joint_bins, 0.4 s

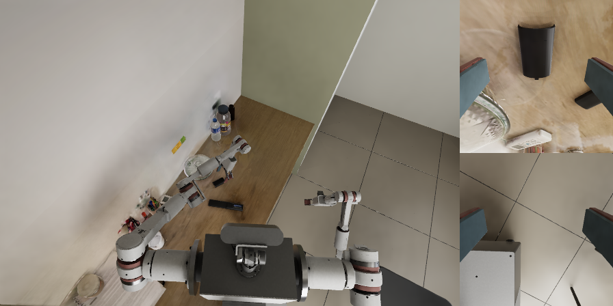R joints 114 -73 -83 -116 22 125 2, 402 -382 80, 28 3 -96, 3 -100 -3, 78. L joints -143 -106 145 -46 -32 111 7, 559 135 58, -19 28 -94, -83 -55 1, 78. Camera -126 40 1366, 55 3 -84, 5 -100 -1

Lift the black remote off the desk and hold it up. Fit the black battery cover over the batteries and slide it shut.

164 95 71 178 148 106 103 255 128 128 128 128 128 128 128 255
